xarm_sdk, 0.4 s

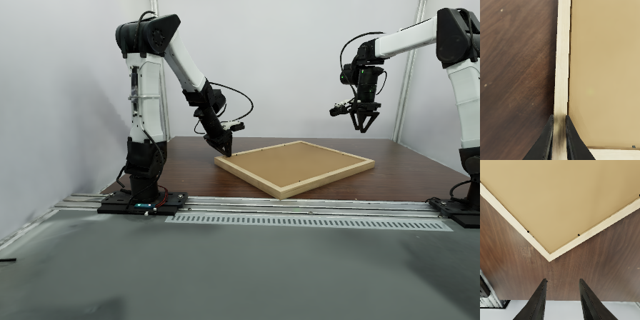R 337 -234 133, 0 0 -100, 100 4 0, 44. L 323 231 37, 29 -37 -88, -77 -64 2, 18. Camera -560 130 303, 95 6 -31, 6 -100 0
right.set_servo_cartesian([336.5, -234.1, 133.5, 179.8, -0.1, 92.2])
right.set_gripper_position(396)
left.set_servo_cartesian([322.9, 230.7, 37.1, 178.8, -28.0, -49.9])
left.set_gripper_position(161)

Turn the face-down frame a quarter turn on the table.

right.set_servo_cartesian([336.3, -234.3, 133.3, 179.8, -0.2, 92.1])
right.set_gripper_position(391)
left.set_servo_cartesian([326.2, 228.8, 40.0, 179.3, -29.5, -51.0])
left.set_gripper_position(43)
